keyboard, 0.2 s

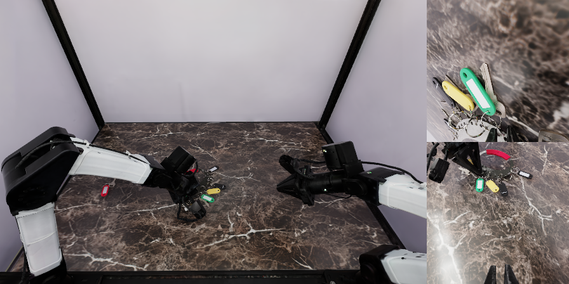R 209 531 404, -74 59 33, 42 1 91, 10. L -64 637 459, 41 85 32, -77 51 -37, 8. Camera 656, 0 65 76, 100 0 0

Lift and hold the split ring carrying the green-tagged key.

R> x1 L> a2 f1 x1
